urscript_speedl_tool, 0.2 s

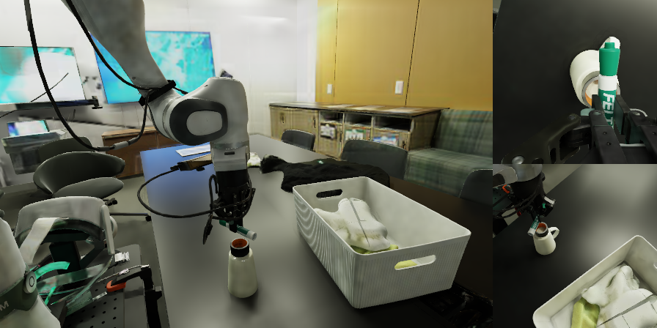R -44 328 529, 0 100 -1, 68 1 73, 17. Camera 508, -2 30 95, 100 6 0

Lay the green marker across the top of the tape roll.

speedl(in_tool([-0.009, -0.002, 0.053, 0.00, 0.00, 0.00]), a=5)
rq_move(255)
